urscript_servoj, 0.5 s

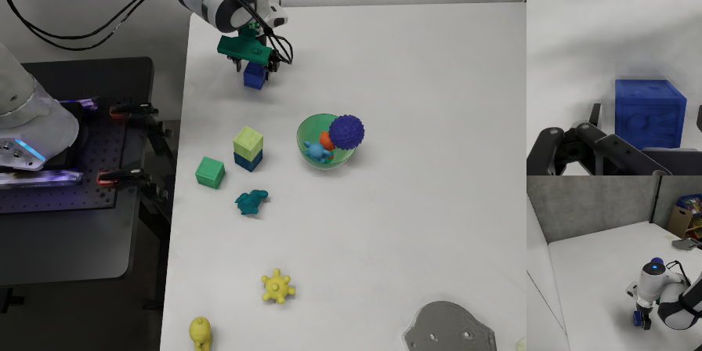R joints 22 47 6 -118 -16 163 -24, 477 270 34, -2 -1 -100, -91 40 1, 88. Camera 461 -462 789, 3 46 -89, 100 -6 0
servoj([0.3762, 0.8139, 0.1036, -2.0650, -0.2754, 2.8432, -0.4269])
rq_move(0)

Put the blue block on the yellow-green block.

servoj([0.3811, 0.8266, 0.0991, -2.0501, -0.2744, 2.8563, -0.4284])
rq_move(160)
